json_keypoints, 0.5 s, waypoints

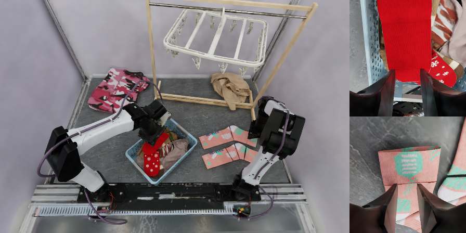R 284 -430 36, -11 -20 -97, -91 41 2, 26. L 199 89 132, 23 -17 -96, -61 -80 0, 32. Camera -193 1 891, 57 -2 -82, -1 -100 2
{"right": {"points": [297.3, -406.8, 152.8, 304.8, -439.6, 35.3, 262.7, -420.8, 36.4]}, "left": {"points": [171.7, 110.3, 246.8, 183.3, 68.7, 131.8, 214.8, 110.1, 131.8]}}

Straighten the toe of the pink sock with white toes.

{"right": {"points": [293.9, -405.3, 129.1, 301.5, -438.2, 11.7, 259.5, -420.1, 12.8]}, "left": {"points": [171.8, 111.0, 247.3, 183.5, 69.3, 132.4, 214.5, 110.3, 132.2]}}
